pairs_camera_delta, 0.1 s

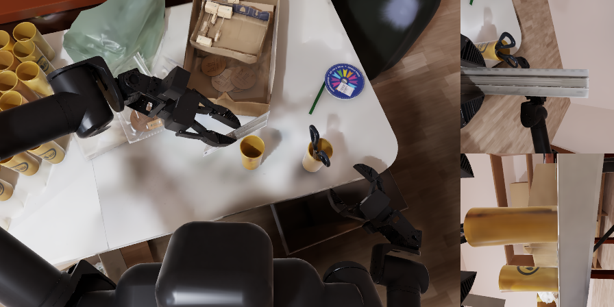R 288 53 1073, -66 -71 22, -75 63 -20, 94. L 4 -45 868, 86 36 35, -25 91 -33, 31. Camera 1138, 0 -30 -95

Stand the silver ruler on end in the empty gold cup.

R: position x=+0 y=+0 z=+0 rotation rx=-0.1 ry=+0.0 rz=+0.1 grip=-1 | L: position x=+32 y=-8 z=-2 rotation rx=-0.3 ry=+5.4 rz=-0.2 grip=-31
